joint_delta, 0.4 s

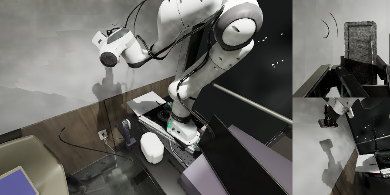R joints 6 -30 36 -145 -89 121 32, 482 191 553, 90 -43 0, 0 0 -100, 50. Camera -309 501 732, 64 -47 -61, -59 -81 0

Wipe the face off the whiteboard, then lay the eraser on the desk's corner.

R498499498499482512518460
